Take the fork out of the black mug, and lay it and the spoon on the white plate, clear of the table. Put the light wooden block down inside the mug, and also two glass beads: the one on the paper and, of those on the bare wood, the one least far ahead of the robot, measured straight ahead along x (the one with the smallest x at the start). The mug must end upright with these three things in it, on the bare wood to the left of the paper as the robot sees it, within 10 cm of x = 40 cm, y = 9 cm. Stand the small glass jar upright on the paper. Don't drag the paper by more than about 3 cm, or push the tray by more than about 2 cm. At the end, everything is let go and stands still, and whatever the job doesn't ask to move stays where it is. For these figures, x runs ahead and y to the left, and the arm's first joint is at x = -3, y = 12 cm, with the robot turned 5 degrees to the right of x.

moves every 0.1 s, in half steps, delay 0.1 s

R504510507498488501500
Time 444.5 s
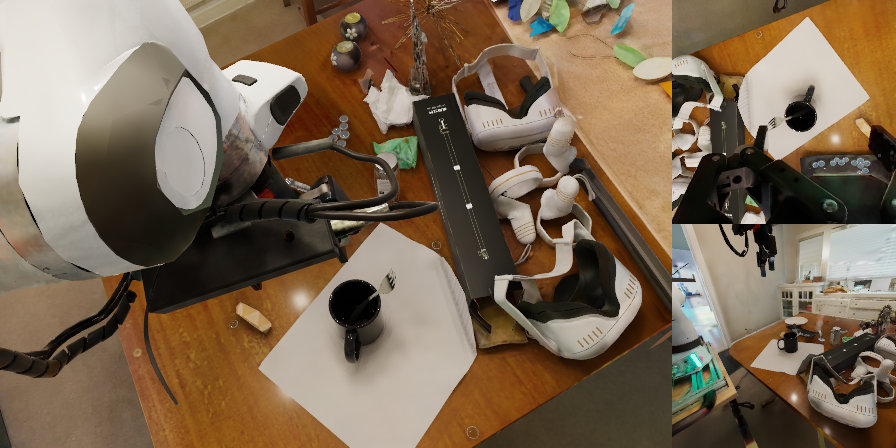C559 R478620307519598494403518481087e460551190

R510520516496476501500
R515542526492456503490
R521560537490442501490
R525574542488432502486
R528580543487426500494
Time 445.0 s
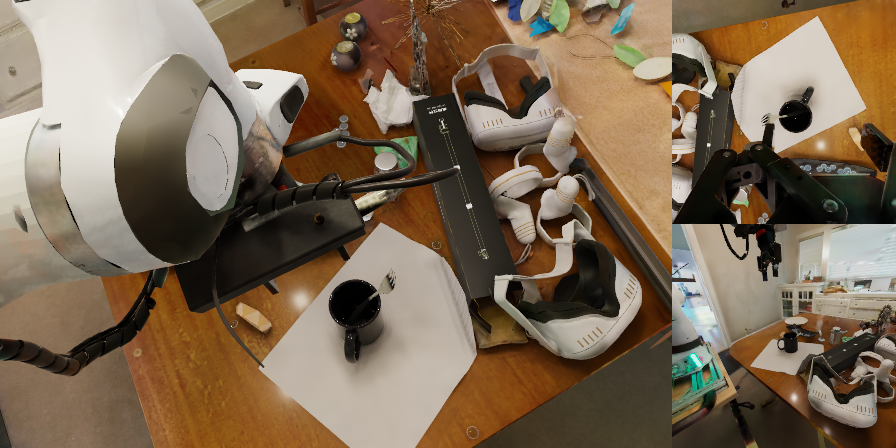C559 R480627310519598494410514458076e460551194

R530580543487424498488
R530578543486422496494
R528576543487422494489
R528576543489422493494
R528576543489422491488
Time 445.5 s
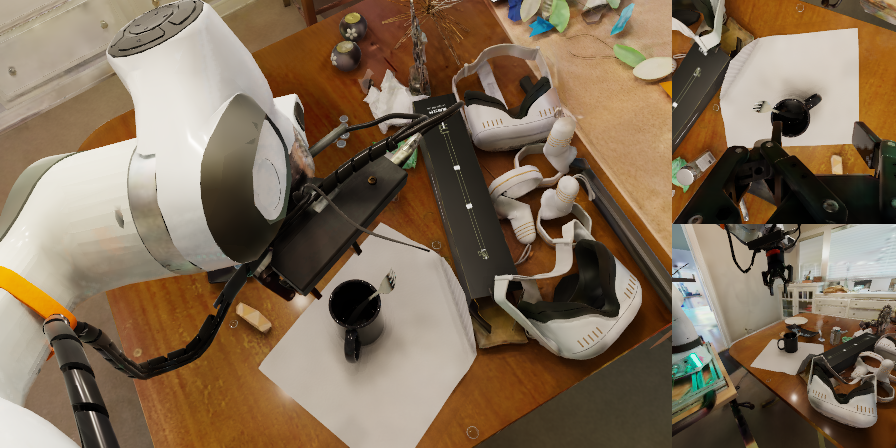C559 R485642317522597494440509421060e461550203

R527578541489420491492
R527578541490420491493
R527578541490420489500
R527578541492422488500
R524576540492422488500
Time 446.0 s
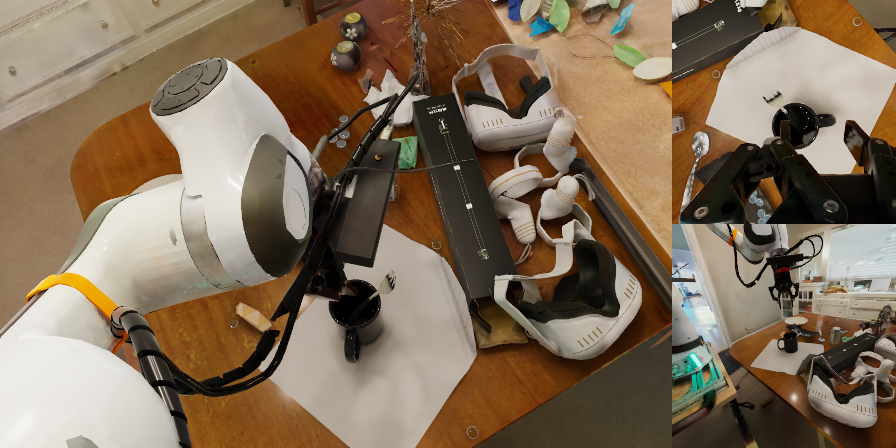C559 R489657324529596500484505401052e460551212

R524576540494422487500
R524576538495422487500
R519564531496432489500
R515554525499444490500
R510532516500462494500
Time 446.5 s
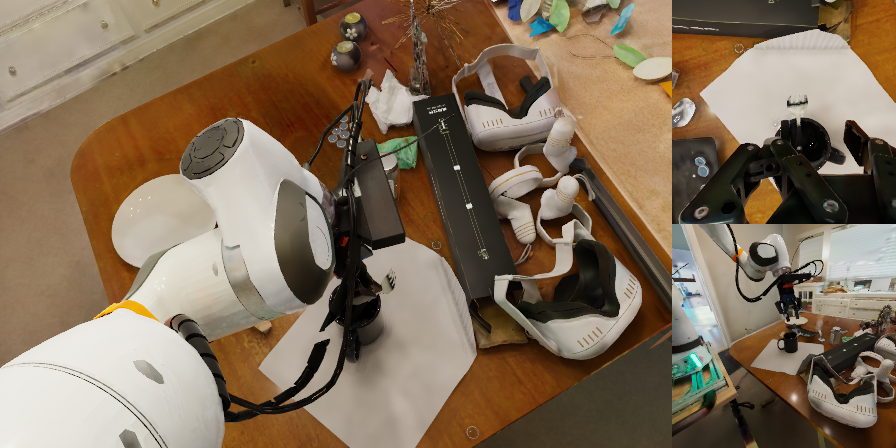C559 R492670330534594509524500403052e459552219

R508514510501478496500
R506500506501488497500
R506494506502492499500
R504494507502494499500
R504494505504494499500
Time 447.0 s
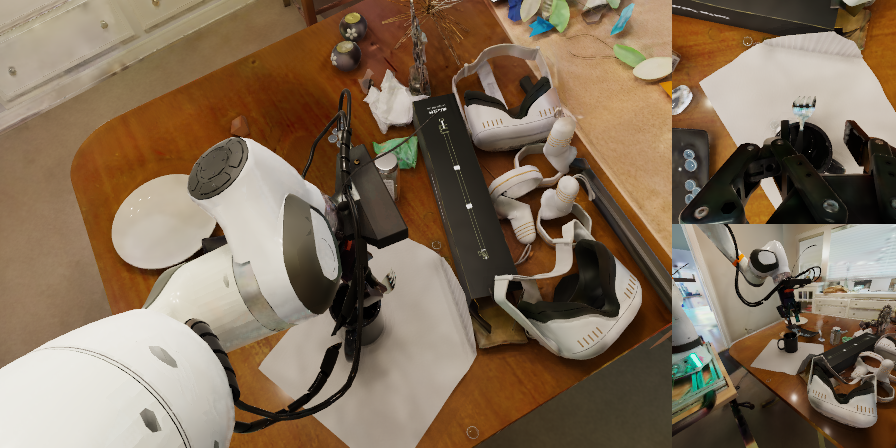C559 R492673331535593512535499406052e458553222

R506494504
R503496501
hold
R499500496
R499500496
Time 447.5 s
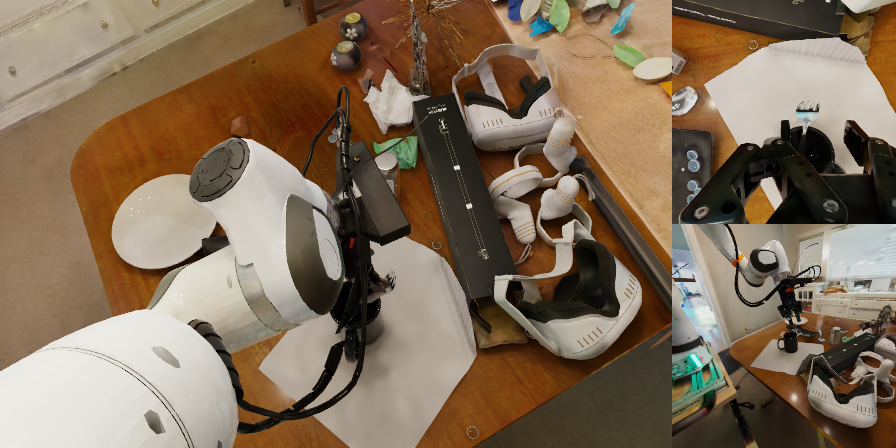C559 R493673332535593514536500407051e459553222

R499498496
R499498496
hold
hold
hold
